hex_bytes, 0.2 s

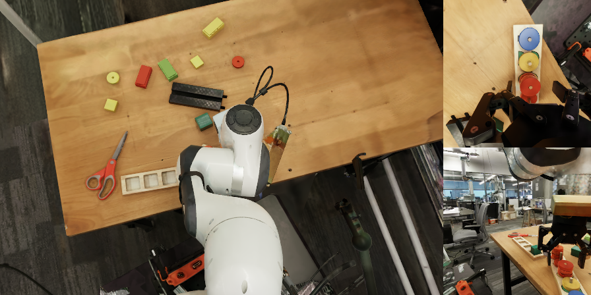R 40 1075 237, 1 100 -4, -36 -3 -93, 72. Camera 1118, 0 97 26, 100 0 0

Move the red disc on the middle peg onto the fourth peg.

8047FC7FC8008008001D4
